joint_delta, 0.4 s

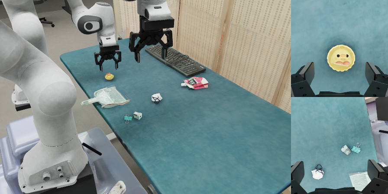R joints 12 -34 -2 -150 -1 116 66, 355 -192 308, 0 0 -100, -98 18 0, 85. L joints 2 -4 -3 -168 1 163 52, 333 243 68, -1 1 -100, -99 15 1, 68. Camera -1 -862 677, 37 73 -57, 89 -45 0

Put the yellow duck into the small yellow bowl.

R500500500500500500500501 L487350504495479364517517
